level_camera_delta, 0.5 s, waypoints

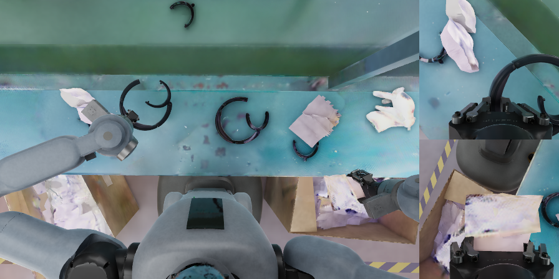R 440 942 -191, -6 99 -11, -39 8 92, 71. L -263 962 17, -12 99 12, 70 -1 72, 17. Camera 1066, -1 100 -4, 100 1 0

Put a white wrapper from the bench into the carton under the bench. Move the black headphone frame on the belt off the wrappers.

R571498458502506496460 L516560500500500500483
